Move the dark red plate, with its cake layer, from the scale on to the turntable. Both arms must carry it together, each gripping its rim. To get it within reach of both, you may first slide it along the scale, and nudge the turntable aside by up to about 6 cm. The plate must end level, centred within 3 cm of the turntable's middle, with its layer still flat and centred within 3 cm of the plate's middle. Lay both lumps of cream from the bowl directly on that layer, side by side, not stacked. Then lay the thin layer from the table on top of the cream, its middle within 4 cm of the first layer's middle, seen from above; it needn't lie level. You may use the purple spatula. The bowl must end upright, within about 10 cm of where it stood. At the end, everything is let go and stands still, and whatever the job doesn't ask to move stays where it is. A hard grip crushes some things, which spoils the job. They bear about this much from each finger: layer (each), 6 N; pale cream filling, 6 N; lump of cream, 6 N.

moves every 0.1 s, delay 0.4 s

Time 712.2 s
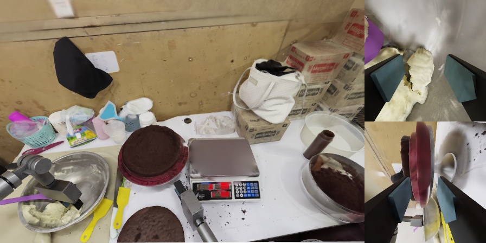C545 R494675333450509586505600493036e578629266 L382697320516598488596482479056e360616268 E500545

L499499497500499501500
L499499498
L499500498501499500500
L498500498
L498500497
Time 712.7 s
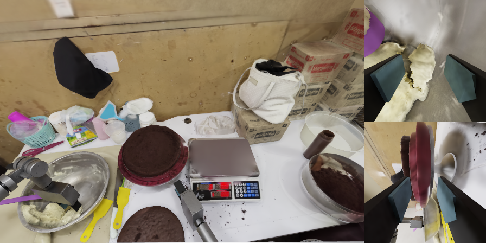C545 R494675333450509586505600493036e578629266 L382697319516598489596482480056e359616265 E500545

L499500498501499501500
L499500498
L499500497
L498499498
L499500500
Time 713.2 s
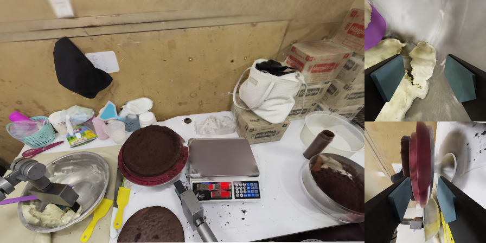C545 R494675333450509586505600493036e578629266 L381696317515598490597484482056e358616263 E500545

hold
hold
hold
L499502497501503499500
L499505495502506497500
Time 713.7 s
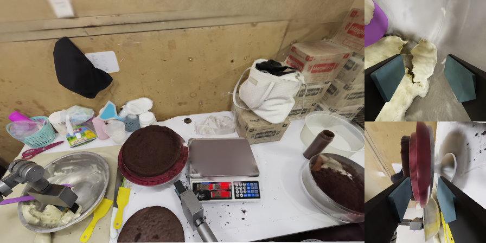C545 R494675333450509586505600493036e578629266 L380696316515599491597484482056e357616261 E500545

L499505495502505498500
L500505498
L501506498500501499500
L501505499
L500505499
L501505499500501500500
L501504499
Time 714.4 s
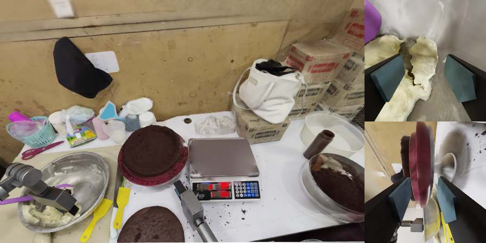C545 R494675333450509586505600493036e578629266 L380698315517598493595482475056e356616259 E500545

L500503500
L500503500
L501503500
L501503500
L500503500
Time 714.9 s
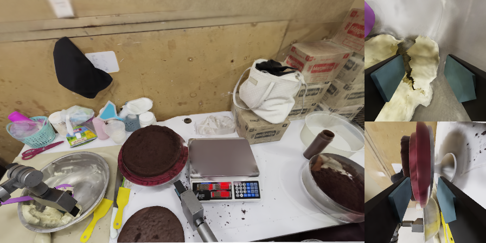C545 R494675333450509586505600493036e578629266 L380700315517598492595481475056e357617259 E500545

L500503500
L501503500
L501503499
L501503499
L500503500
